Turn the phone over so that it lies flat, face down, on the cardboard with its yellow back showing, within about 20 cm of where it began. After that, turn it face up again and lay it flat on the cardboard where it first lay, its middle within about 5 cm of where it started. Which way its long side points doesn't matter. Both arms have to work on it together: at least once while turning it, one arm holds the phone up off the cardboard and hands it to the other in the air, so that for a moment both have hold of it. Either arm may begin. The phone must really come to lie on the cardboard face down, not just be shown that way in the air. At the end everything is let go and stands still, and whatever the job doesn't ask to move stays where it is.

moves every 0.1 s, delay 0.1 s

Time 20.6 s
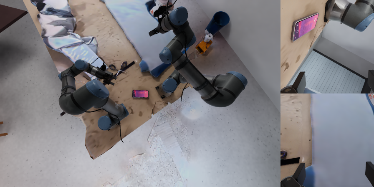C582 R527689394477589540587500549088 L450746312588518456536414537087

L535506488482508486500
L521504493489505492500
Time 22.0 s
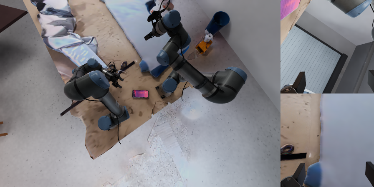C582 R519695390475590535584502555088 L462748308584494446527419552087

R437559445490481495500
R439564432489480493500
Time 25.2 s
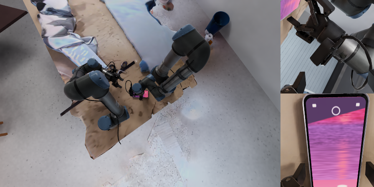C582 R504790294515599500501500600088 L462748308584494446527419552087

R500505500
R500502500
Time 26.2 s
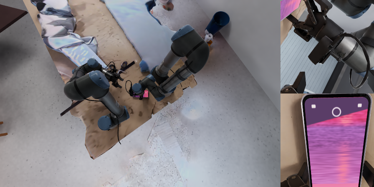C582 R504790294515599500501500600079 L462748308584494446527419552087

R496483500508499506490
R493483500511498509490
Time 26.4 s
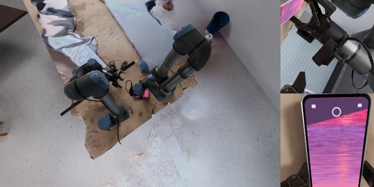C582 R504788295513599504501496600079 L462748308584494446527419552087

R492484501511498509490
R491485502511499509490
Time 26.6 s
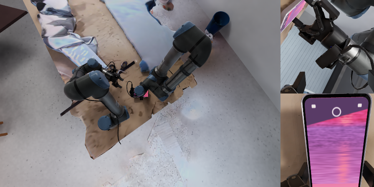C582 R503785295507599511500489599079 L462748308584494446527419552087

R491485503511499509490
R490485502511498509490
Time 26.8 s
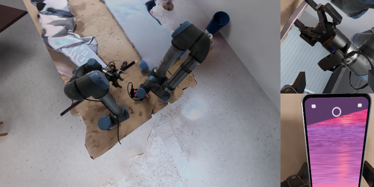C582 R502782296502598518501482598079 L462748308584494446527419552087

R489485502512498509490
R489486502511498509490
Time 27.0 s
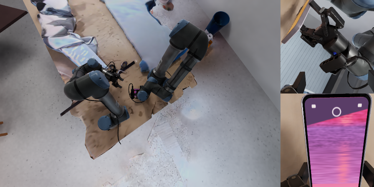C582 R500780296496597525501475597079 L462748308584494446527419552087

R489486503511499509490
R489486503511498509490
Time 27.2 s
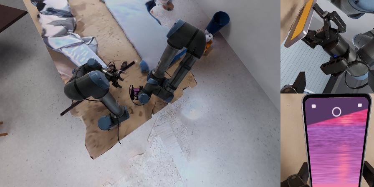C582 R499778297490594532501468595079 L462748308584494446527419552087

R489486503511499509490
R489486503511498508490
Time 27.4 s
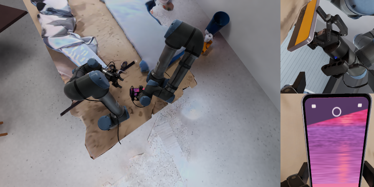C582 R497776298485591539502461592079 L462748308584494446527419552087

R489486503511499508490
R489486503511498508490
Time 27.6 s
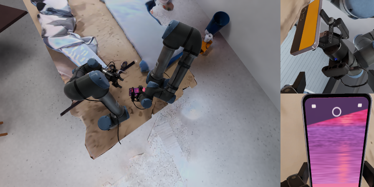C582 R495773299480587545504455589079 L462748308584494446527419552087

R489487503511499509490
R489487503510498508490
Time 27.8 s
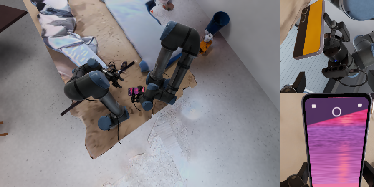C582 R493771300475582551505449586079 L462748308584494446527419552087

R488487503510499508490
R488487503510498508490
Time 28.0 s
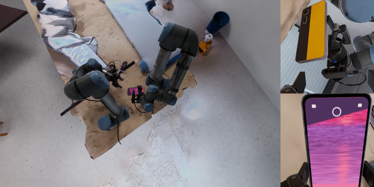C582 R491769301471577556507443582079 L462748308584494446527419552087

R489487503510499508490
R489487502510498508490
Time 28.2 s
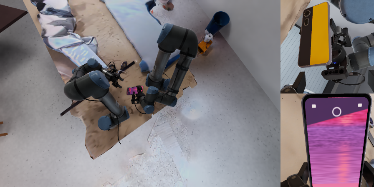C582 R489767302466572561510438578079 L462748308584494446527419552087

R489486502510499507490
R489486502510498507490
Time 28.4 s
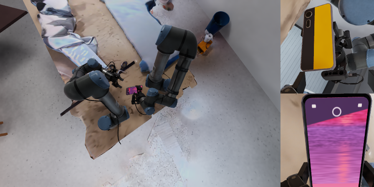C582 R487765302463566565512434574079 L462748308584494446527419552087

R489486503510499507490
R489487503509498508490
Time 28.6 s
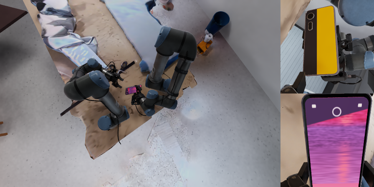C582 R485762303459560569514430570079 L462748308584494446527419552087

R489487503509499508490
R490487502509499507490
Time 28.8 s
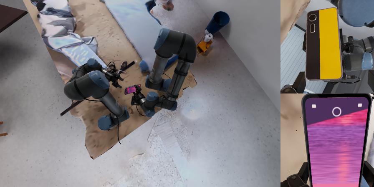C582 R483760304456554572517426566079 L462748308584494446527419552087

R490486502509499506490
R490486502508499506490
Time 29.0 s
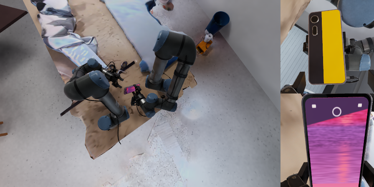C582 R482758305453547575520423561079 L462748308584494446527419552087

R490486502508499506490
R491486502508499506490
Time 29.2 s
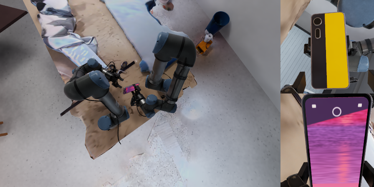C582 R480755305451542577522421557079 L462748308584494446527419552087

R491486502508499506490
R494490501504499504490
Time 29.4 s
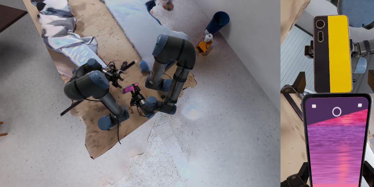C582 R478753306449536578525419553079 L462748308584494446527419552087

R497495499
hold
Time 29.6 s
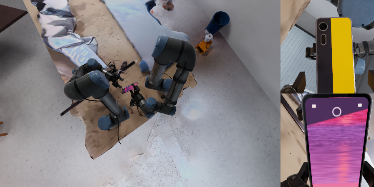C582 R477751306448532579527418551079 L462748308584494446527419552087

hold
hold
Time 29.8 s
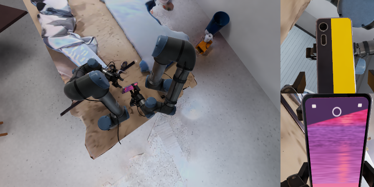C582 R477751306448532579527418551079 L463748308584494446527419552087

L504499497
L509498494
L512497492
L513497492
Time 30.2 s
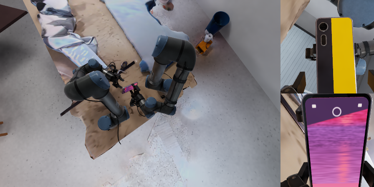C582 R477751306448532579527418551079 L464748307584493446527419552087

L512497492
L512497492501499501500
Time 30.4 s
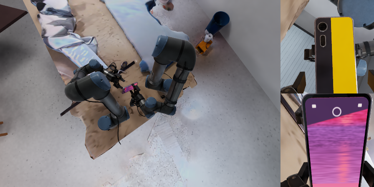C582 R477751306448533579527419551079 L466748305584493446527419552087

L511497492
L512496492
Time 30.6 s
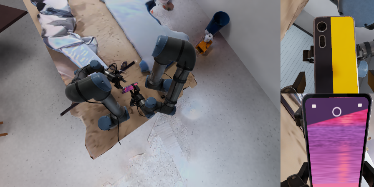C582 R477751306448533579527419551079 L469747304584494447527419552087

L511496491
L511496490
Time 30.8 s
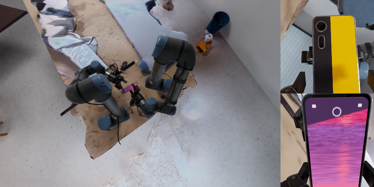C582 R477751306448533579527419551079 L470747303585494447527419552087

L509497490
L509496490
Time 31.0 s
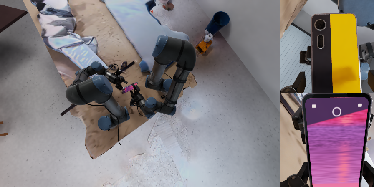C582 R477751306448533579527419551079 L472746301584494447527419552087

L507497492
L506497494
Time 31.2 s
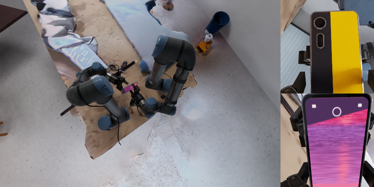C582 R477751306448533579527419551079 L474745299584494447527419552087

L504499496
L503499497
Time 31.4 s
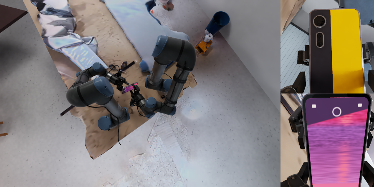C582 R477751306448533579527419551079 L475745298584494447527419552087

L501499498
hold
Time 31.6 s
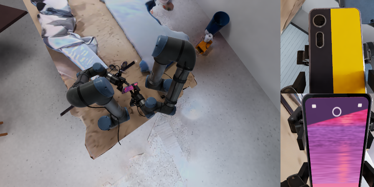C582 R477751306448533579527419551079 L475745297584494447527419552087

L500499499500500500460
L501499499500500500460
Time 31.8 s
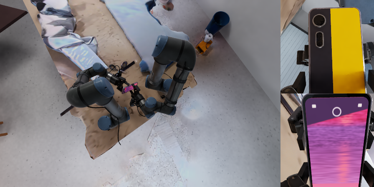C582 R477751306448533579527419551079 L475745297584495447527419552087

L501499499500500500460
L500500500500500500460
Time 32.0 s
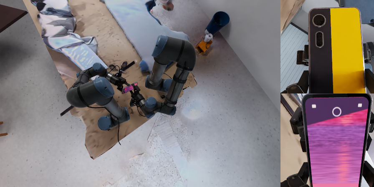C582 R477751306448533579527419551079 L475745297585495447527419552079

L500500500499500500460
L500500500499500500460
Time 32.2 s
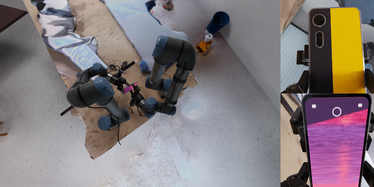C582 R477751306448533579527419551079 L475745297585495447527419552079

R500500500500500500514
R500500500500500500509
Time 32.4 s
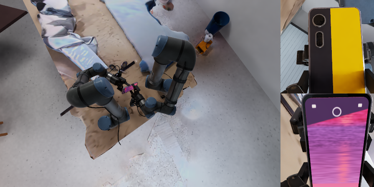C582 R477751306448533579527419551079 L475745297585495447527419552079

R504499496500500500509
R507498492500500500506
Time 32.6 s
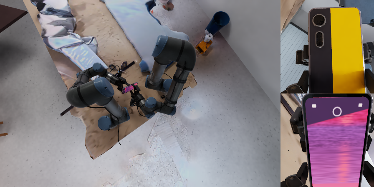C582 R477751306448533579527419551084 L475745297585494447527419552079

R510496489 L500506500506502501490
R509496489 L499512501511503503490
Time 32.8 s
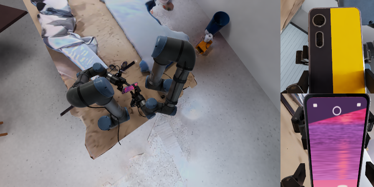C582 R479751304448533579527418551087 L475745297584494447527419552079

R509496489 L498517501515505504490
R509497489 L498516502516506505490
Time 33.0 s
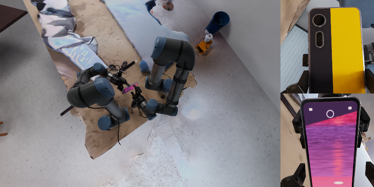C582 R480750302448533579527418551087 L475748297583500445530416545079

R510497489 L498516502517507505490
R510497489 L498516502519507505490
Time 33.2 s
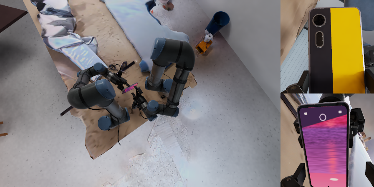C582 R482749300448533579527419551087 L475751298581508442534413536079

R510497489 L498517502519506505490
R510498489 L498517502520507505490
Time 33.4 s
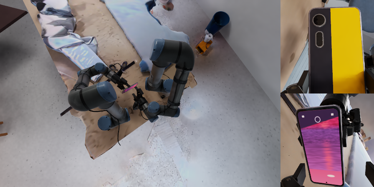C582 R483749299448533579527419551087 L475753298579515440537411527079

R510498489 L498516502520507506490
R509498489 L498516502521507506490
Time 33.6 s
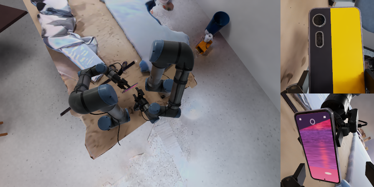C582 R486748296448533579527419551087 L474757299575527440542410511079

R509498489 L498516502520507506490
R509499489 L498516502520507505490
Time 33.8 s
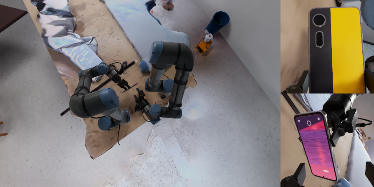C582 R487748295448533579527419551087 L474759299572535440545411501079

R508500491 L498515503520508505490
R506500493 L498514502521507505490
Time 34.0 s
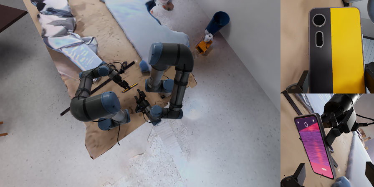C582 R489748292448533579527419551087 L474763299567547443548414485079

R504500496 L498514503521508506490
R503499497 L497515502521507506490
